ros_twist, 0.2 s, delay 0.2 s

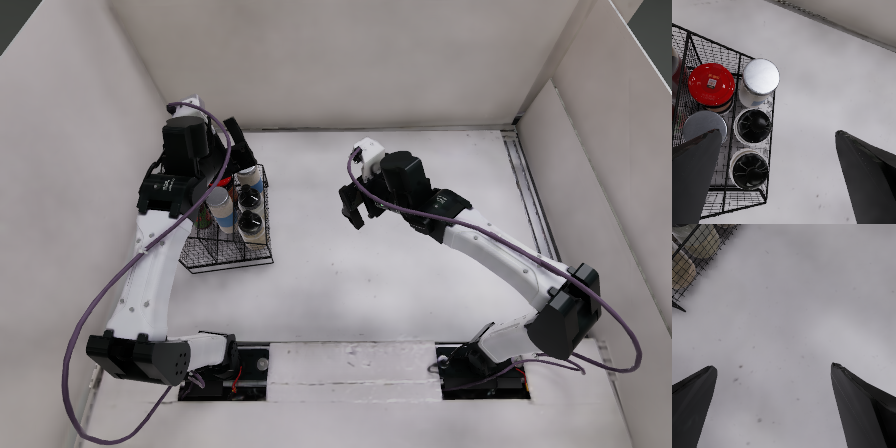R 318 -16 240, 61 58 -55, 68 -73 -1, 91. L 365 264 326, 86 0 -50, 18 -94 30, 92. Camera -147 33 940, 49 0 -87, -1 -100 -1

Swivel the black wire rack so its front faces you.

right_twist: {linear: {x: -0.036, y: -0.129, z: -0.056}, angular: {x: -0.04, y: 0.06, z: -0.25}}
right_gripper: {position: 0.091}
left_twist: {linear: {x: 0.008, y: 0.135, z: -0.046}, angular: {x: 0.23, y: 0.16, z: -0.03}}
left_gripper: {position: 0.092}
